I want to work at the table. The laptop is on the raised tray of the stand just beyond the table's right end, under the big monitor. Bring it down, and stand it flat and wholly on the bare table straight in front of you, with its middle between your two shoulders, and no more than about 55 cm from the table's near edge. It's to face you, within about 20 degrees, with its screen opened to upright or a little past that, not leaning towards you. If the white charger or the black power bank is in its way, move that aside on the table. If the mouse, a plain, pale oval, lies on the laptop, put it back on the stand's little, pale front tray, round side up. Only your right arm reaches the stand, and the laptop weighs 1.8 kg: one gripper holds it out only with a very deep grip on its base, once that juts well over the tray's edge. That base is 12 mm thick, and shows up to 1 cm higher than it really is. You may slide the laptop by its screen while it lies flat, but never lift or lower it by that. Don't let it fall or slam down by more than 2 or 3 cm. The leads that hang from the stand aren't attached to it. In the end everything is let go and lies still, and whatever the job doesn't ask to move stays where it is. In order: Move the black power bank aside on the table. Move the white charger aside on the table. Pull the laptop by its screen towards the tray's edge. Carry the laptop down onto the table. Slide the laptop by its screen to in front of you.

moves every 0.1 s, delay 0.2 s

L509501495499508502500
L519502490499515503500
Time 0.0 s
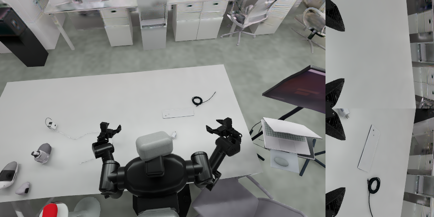C561 R586800379459558571588503548092e561792276 L392830390513555583599500484093e419793261

L521505487499518504500
L522507485498519504500e462488487
L521506485497519505500e460486490
L519506485497519506500
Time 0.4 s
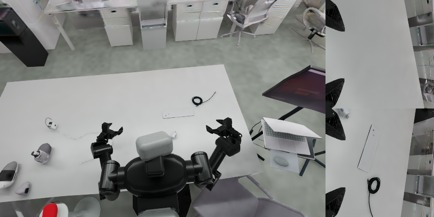C561 R586800379459558571588503548092e561792276 L401830386531556577592503461093e411791258

L522506486498519504500
L522506486498518504500
L521506486498518504500
L522505486499519505500
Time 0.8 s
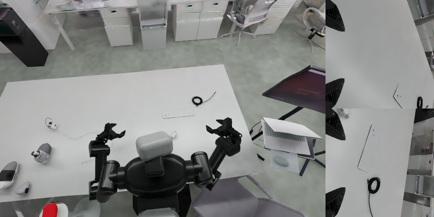C561 R586800379459558571588503548092e561792276 L409832380546561565578507438093e399786256

L521505487499518505500
L521505487498518504500
L521504487498519504500
L521504488499519505500
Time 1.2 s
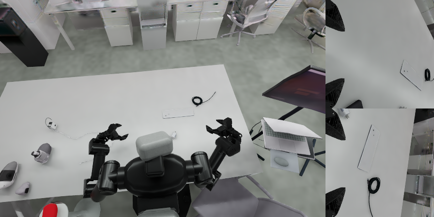C561 R586800379459558571588503548092e561792276 L419833375558565549558509419093e392783258

L521504488499519505500
L521504487498518504500
L520504487498518504500
L521504487498519504500
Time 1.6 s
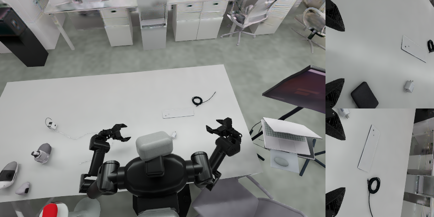C561 R586800379459558571588503548092e561792276 L428834370565569531534510407093e387780264

L521504488499519504500
L521504488499518504500
L521504487499518504500
L521504488499519504500
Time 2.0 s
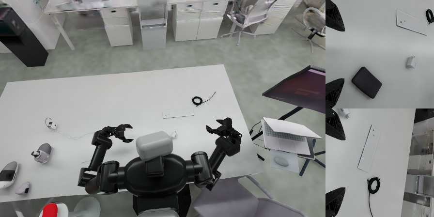C561 R586800379459558571588503548092e561792276 L437836365567573512507509401093e385779272

L521504488498519505500
L521503488498518504500
L523503488499519503500
L522504488499519504500
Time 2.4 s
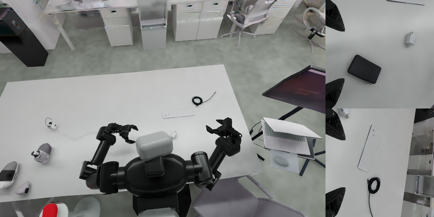C561 R586800379459558571588503548092e561792276 L445837360563577492480506402093e387778281

L521503489499517504500
L518502491499514503500e502493522
L514502493499511502500e498490520
L505502496500507502500
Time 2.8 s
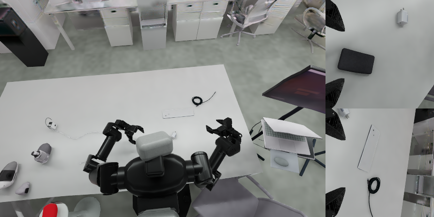C561 R586800379459558571588503548092e561792276 L454838355556580476457503410093e389778289

L504502496500506502500
L505502495499506502500
L507501496499506501500e499493512
L507502497500506501500e497491513
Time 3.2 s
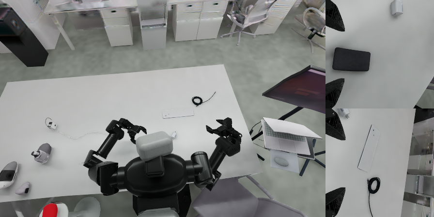C561 R586800379459558571588503548092e561792276 L456839354551581471448501414093e389776294

L503502497500506502500
L505502495500506502500
L505501497500504501500
L503501498e498494506
